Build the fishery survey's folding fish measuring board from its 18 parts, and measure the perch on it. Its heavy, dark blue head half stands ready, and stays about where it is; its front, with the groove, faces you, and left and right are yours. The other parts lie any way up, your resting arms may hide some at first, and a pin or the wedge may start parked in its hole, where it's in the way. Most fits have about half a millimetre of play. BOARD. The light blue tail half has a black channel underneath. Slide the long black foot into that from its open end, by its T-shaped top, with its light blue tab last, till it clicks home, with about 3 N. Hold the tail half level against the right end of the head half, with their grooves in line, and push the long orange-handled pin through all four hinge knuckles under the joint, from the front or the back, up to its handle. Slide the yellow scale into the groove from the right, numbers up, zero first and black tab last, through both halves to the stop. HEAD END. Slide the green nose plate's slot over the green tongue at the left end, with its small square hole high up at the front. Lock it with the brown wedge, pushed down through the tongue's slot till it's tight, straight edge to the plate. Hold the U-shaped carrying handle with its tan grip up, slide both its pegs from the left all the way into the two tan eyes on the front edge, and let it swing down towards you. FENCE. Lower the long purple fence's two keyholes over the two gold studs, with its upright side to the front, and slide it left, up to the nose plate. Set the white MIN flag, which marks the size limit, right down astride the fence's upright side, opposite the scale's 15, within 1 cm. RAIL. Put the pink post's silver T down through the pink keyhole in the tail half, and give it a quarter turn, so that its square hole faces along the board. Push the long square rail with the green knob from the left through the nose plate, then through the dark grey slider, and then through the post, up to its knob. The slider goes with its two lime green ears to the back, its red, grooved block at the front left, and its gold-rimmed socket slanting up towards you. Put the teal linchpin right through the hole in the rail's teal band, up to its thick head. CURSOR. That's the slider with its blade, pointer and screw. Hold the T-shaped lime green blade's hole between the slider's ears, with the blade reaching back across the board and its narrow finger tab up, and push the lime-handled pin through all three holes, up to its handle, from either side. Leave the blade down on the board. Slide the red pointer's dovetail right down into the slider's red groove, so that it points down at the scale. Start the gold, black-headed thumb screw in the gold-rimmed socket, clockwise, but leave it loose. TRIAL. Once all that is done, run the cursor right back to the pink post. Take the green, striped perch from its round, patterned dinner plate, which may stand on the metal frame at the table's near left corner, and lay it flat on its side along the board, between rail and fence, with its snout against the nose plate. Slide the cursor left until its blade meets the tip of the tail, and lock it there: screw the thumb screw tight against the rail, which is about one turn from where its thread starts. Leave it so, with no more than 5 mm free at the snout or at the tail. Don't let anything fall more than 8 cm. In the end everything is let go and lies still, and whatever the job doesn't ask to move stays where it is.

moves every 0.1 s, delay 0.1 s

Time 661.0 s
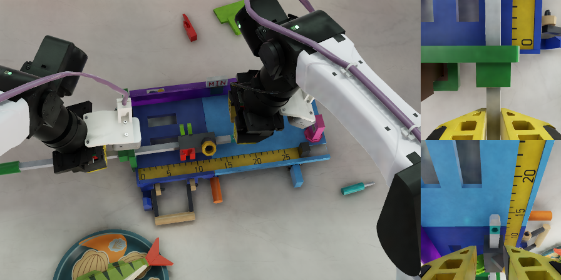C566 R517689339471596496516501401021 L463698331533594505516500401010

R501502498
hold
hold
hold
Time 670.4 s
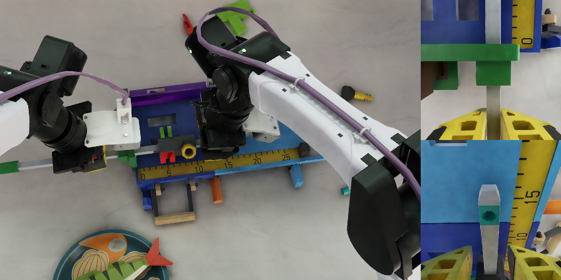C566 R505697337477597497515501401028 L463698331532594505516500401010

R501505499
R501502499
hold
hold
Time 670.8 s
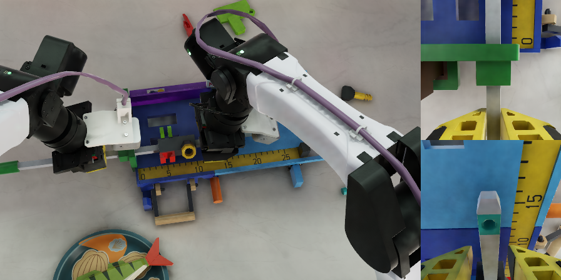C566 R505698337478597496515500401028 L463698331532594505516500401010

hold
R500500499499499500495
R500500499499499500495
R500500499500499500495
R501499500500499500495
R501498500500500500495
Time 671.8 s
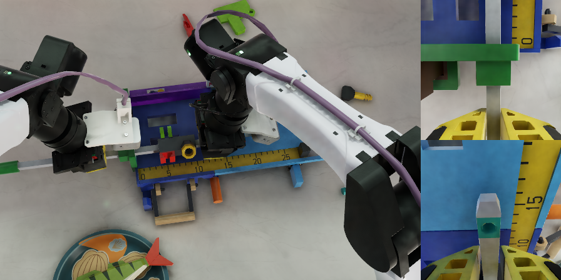C566 R505699337478597496515499401014 L463698331532594505516500401010

R501498500500500500495
R501498500500500500495
R501498500500500500495
R501498500500500500495
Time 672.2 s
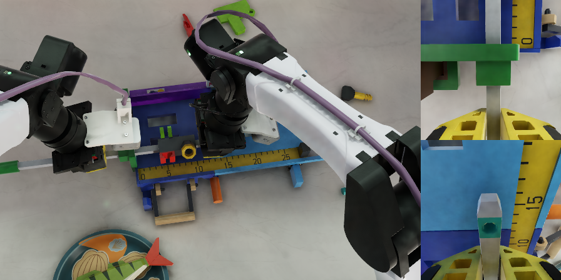C566 R505699337478597496515499401010 L463698331532594505516500401010

R500498500500500500495
R500498500500500500509
hold
hold
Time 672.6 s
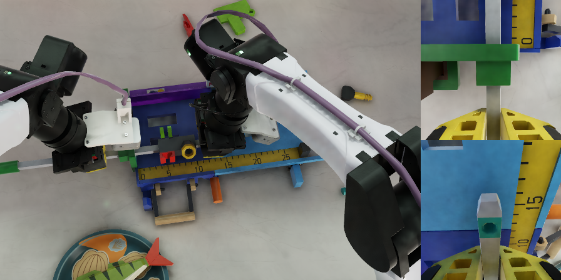C566 R505699337478597496515499401010 L463698331532594505516500401010

hold
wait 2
L500500500500500500526
L500500500500500500526
L500500501500500500514
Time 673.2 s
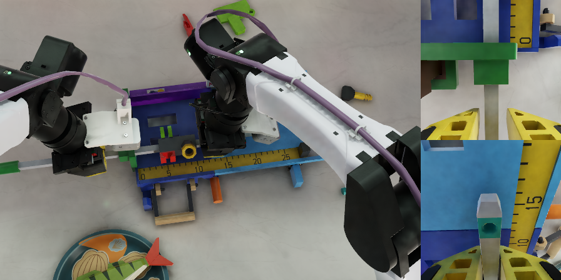C566 R505699337478598496515499401010 L463698331532595504516499401028

L501499503
L501499503
L501500503
hold
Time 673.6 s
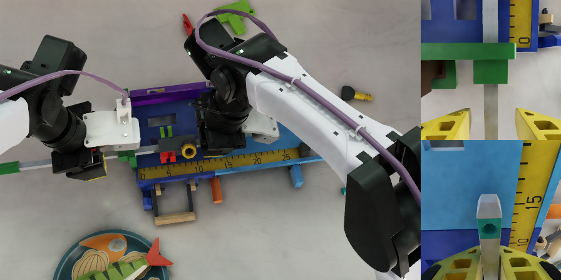C566 R505699337478598496515499401010 L463697331532595504516499401035

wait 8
R506500501
R511500503
R514500503
R517500502
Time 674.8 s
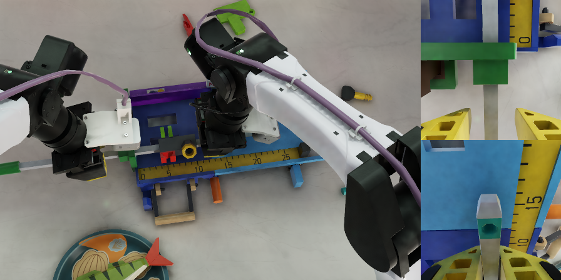C566 R506699337478598496515499401010 L463698331532595504516499401035

R519500501
R520500501
R521498501
R523497502
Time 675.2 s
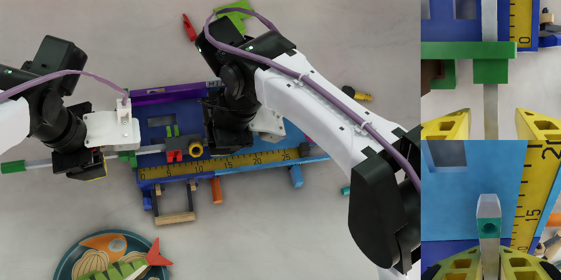C566 R508699337476597494515497401010 L463698331532595504516499401035

R526496502
R528495502
R523495502502500498500
R521495501502500497500
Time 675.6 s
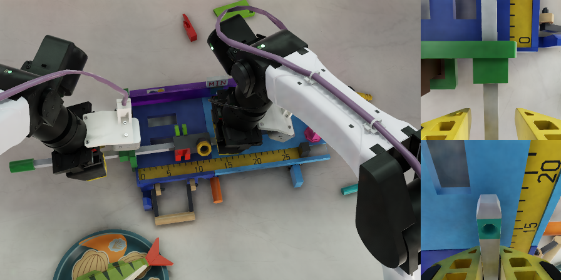C566 R512700338476597494515497401010 L463698331532595504516499401035

R521495501502500497500
R522495501502501497500
R525495501502501497500
R526495502502501497500
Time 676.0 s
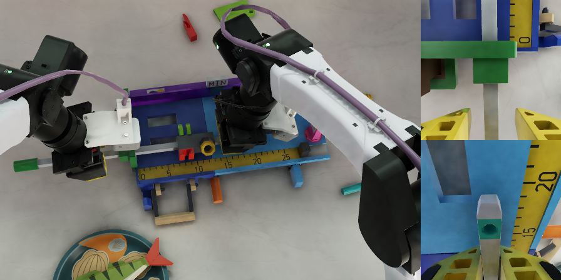C566 R513700338475597493515497401010 L463698331532595504516499401035

R524495502503500497500
R521495501503500497500
R519495501503500497500
R515495501503500497500
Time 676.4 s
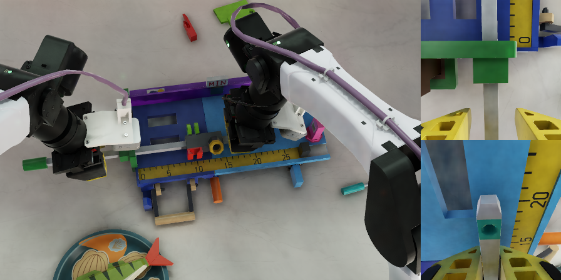C566 R517700339475597493515497401010 L463698331532595504515499401035

R513494500503500497500
R512495500503500497500
R512495500503500497500
R510495500502500498500
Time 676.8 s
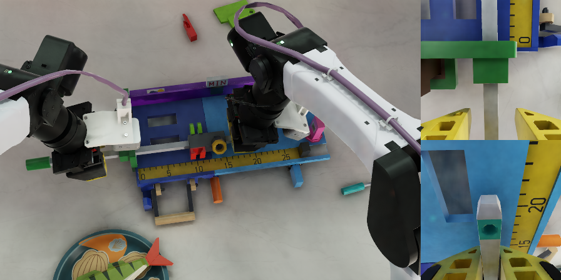C566 R518699339476597494515497401010 L463698331532595504515499401035

R505497500
hold
hold
hold
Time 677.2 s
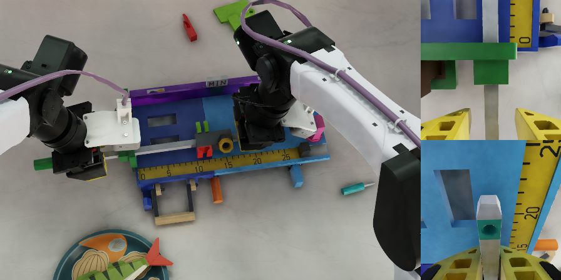C566 R520698339478597496515499401010 L463698331532595504515499401035

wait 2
R504499500500500498500
R509499501501500496500
R513499501501500494500
R517500501501500492500
R520501502501500491500
R522502502500500490500
R523503502500500490500
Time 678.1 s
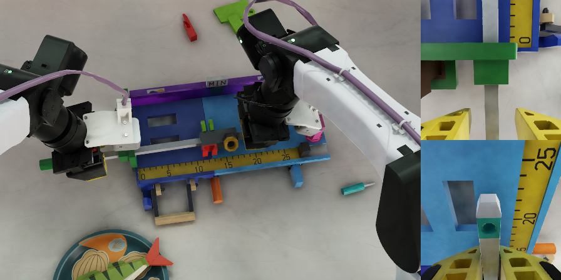C566 R523698340481598497515500401010 L463698331532595504515499401035

R523502502500500490500
R518502502500500491500
R517501502501500491500
R517501502501500492500
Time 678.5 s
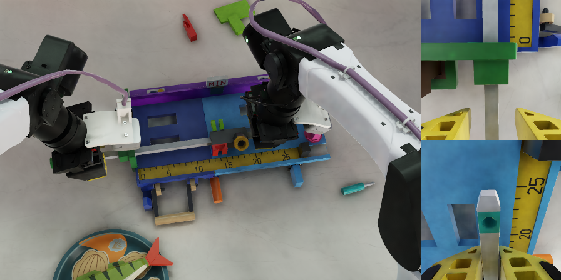C566 R527698340487599498515500401010 L463698331532595504515499401035

R517501502501500492500
R518501502500500492500
R518501501500500491500
R517501501500500492500
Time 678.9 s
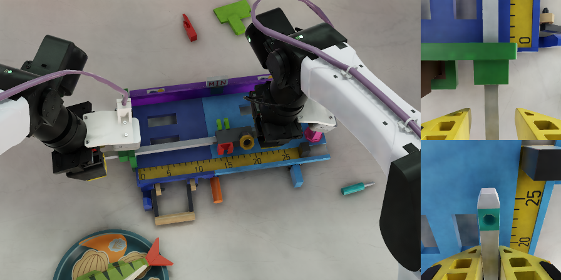C566 R530698341490600499515500401010 L463698331532595504515499401035

R514501501500500493500
R512501501500499494500
R510501501500499495500
R509500501500499495500
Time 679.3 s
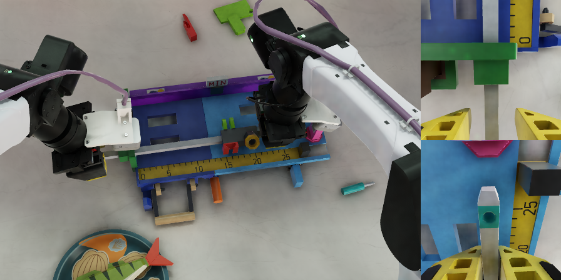C566 R532698341493600499515500401010 L463698331532595504515499401035

R508501501500500496500
R508501500500500496500
R507500500500500496500
R505500500
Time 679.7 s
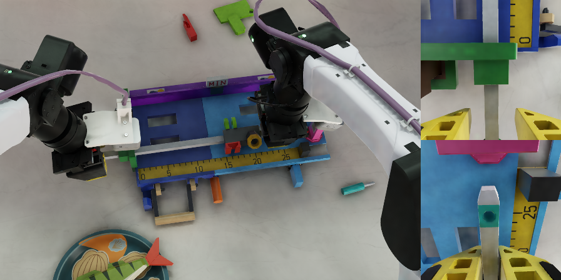C566 R533698341495600499515500401010 L463698331532595504515499401035

R503500500
hold
hold
hold
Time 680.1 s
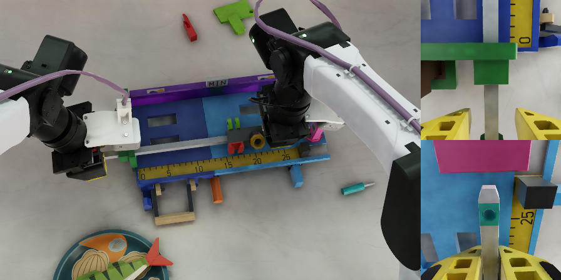C566 R534698341497600499515500401010 L463698331532595504515499401035

hold
hold
hold
R499500501500499501500
R499499502
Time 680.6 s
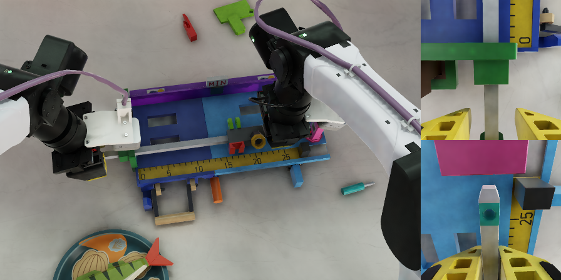C566 R534698341498600499515500401010 L463698331532595504515499401035

R500499502
R500500502
R500501501
R499501501
